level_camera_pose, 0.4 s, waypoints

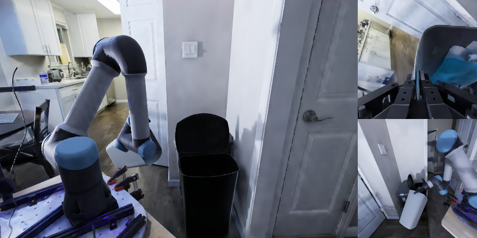R -294 390 1028, -29 42 86, 55 80 -21, 4. Camera 1262, -1 33 95, 100 2 0
R427597507471542586555580479004

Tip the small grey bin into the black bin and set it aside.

R428596507472541587555581480000
